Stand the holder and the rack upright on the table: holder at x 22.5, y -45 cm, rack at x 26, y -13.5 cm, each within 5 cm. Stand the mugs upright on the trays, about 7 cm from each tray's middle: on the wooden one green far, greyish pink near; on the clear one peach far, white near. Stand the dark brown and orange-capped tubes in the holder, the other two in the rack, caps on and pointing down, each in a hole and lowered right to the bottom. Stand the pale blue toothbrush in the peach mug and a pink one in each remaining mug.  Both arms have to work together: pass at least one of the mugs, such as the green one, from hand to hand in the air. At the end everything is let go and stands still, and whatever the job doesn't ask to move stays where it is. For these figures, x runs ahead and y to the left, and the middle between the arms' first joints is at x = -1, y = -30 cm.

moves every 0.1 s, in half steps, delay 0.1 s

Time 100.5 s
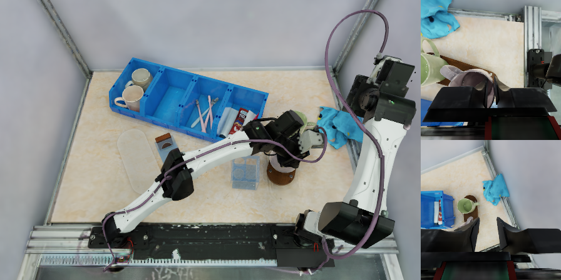C560 R603665370527568568593501462045 L569711346575566493500489401014

L495496496
L497496497
L498486499
L502478501
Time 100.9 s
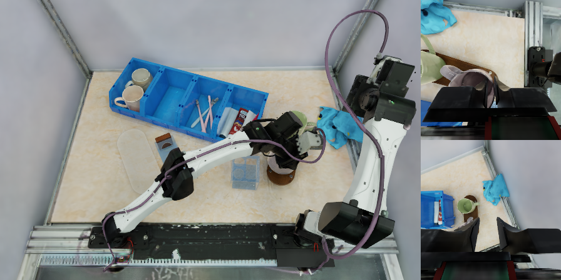C560 R603665370527568568593501462045 L568714346573568492500488401014

L502478501
L502476501
L502478501
L504480501
L504486501
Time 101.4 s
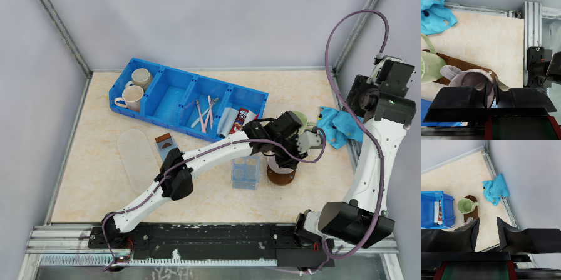C560 R603665370527568568593501462045 L568712346574567492500488401014

L504494501
L504502501
L504502501
L504502501
L502502501
L502504501
L502504501
L502518501
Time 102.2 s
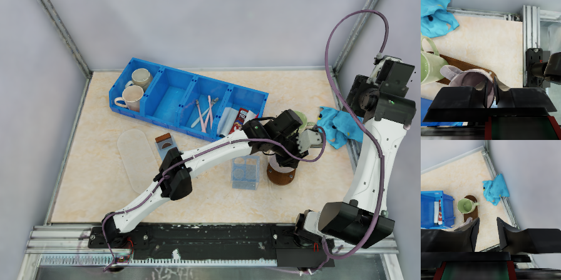C560 R603665370527568568593501462045 L568710346575566492500489401014

L502530501501498502490
L500532500
L498528499
L499516504
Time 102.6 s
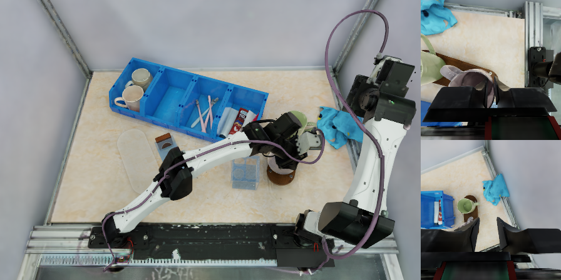C560 R603665370527568568593501462045 L568715346574567492500488401014

L501512504
L501508504
L501504504
L501502504
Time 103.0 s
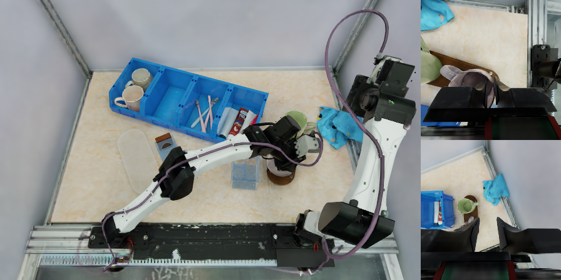C560 R603665370527568568593501462045 L568719346573567492500488401014

L499504504
L498508501
L498508501
L496508501
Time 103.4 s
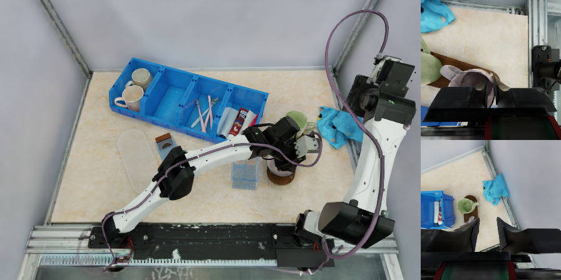C560 R603665370527568568593501462045 L568719346575566492500489401014

L495508503
L495508503
L494508500
L494508500
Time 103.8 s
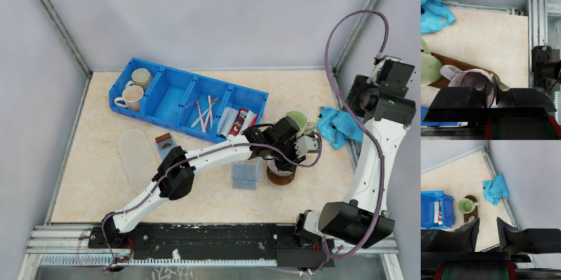C560 R603665370527568568593501462045 L569719346575566492500489401014

L494508500
L493508502
L494506500
L494506500
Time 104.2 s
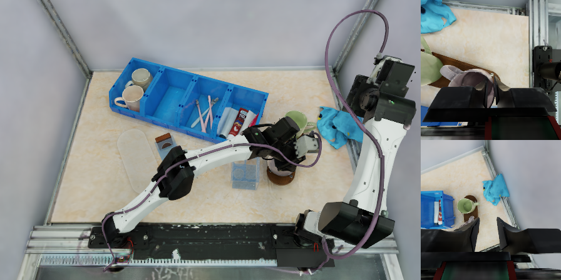C560 R603665370527568568593501462045 L569719347575566493500490401014

L496506499
L496506499
L496506499
L496506499
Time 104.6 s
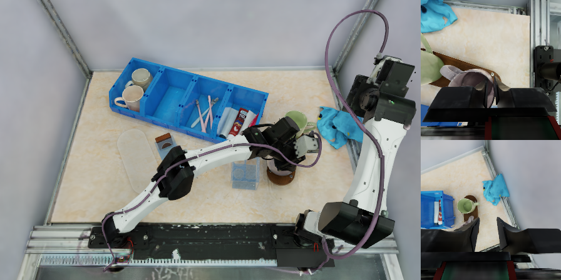C560 R603665370527568568593501462045 L568719347575566494501490400014

L497504497
L497504497
L497504497
L496504499
L497504497
L497504497
L497504497
L496504499
L496504499
L497504497
L497504497
L499504498
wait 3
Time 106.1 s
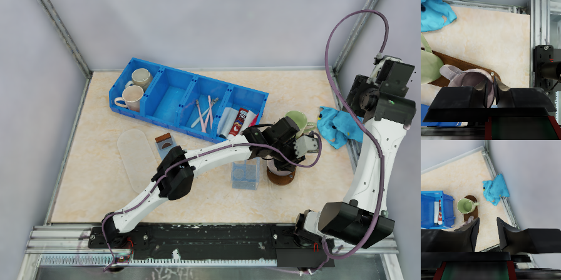C560 R603665370527568568593501462045 L568720347574567494501490401014

L500500500
L502498499
L502498499501500498528
L504498499501500498528
L504498501501500498525
L504504501
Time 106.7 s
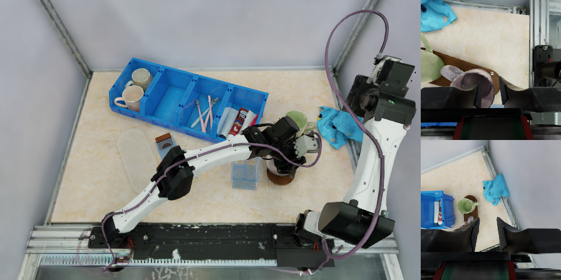C560 R603665370527568568593501462045 L568718347575566494501490401039

L502510501
L502512501
L502512501
L503482503
L505454506
L500428506
L493430504
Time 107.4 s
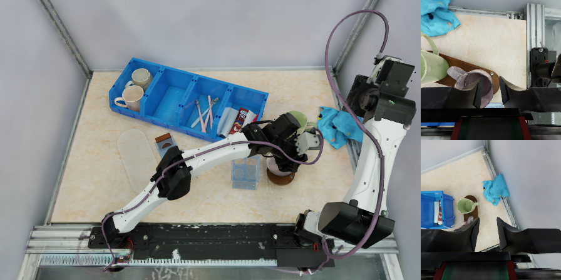C560 R603665370527568568593501462045 L569710347577563495500492400040

L472480496494500513500
L455526489489500524500
L434562504488498528500
L417552521489496522500
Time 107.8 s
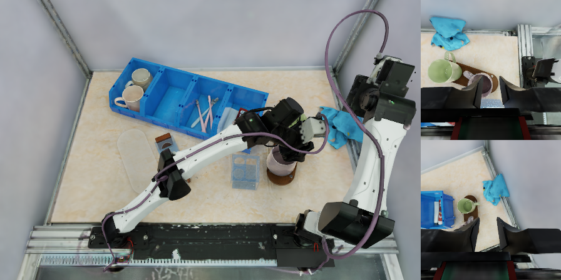C560 R603665370527568568593501462045 L568696347580561496500494400040

L418526532495496511500
L429478550504494493500
L439462553509496484500
L434474547506498487500
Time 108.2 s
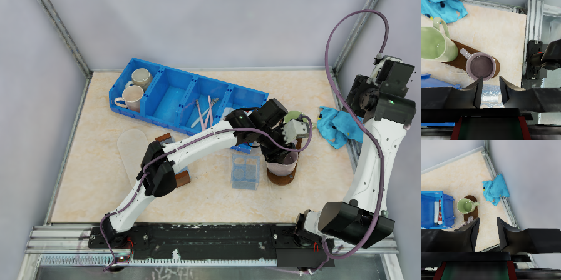C560 R603665370527568568593501462045 L553702351572569497507490401040

L453488534503502490500
L452498536502502492500
L446506536502502494500
L429510536501500496500
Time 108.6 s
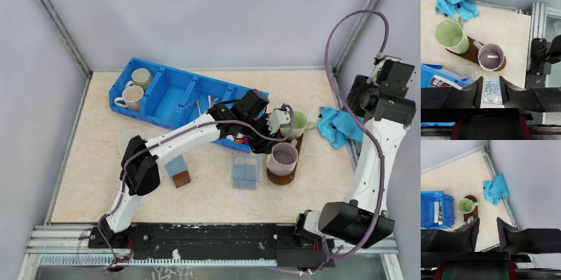C560 R603665370527568568593501462045 L543699357574567502510492401040

L443500531502502494500
L444492536502500492496
L442494533502502492500
L430504534500502494500
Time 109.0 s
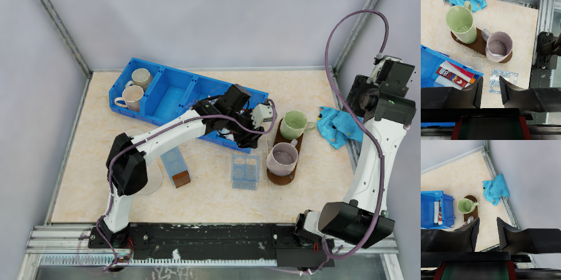C560 R603665370527568568593501462045 L533699363575566505513493401039

L442508529
L441504531500502494500
L441504531502502494500
L431508530
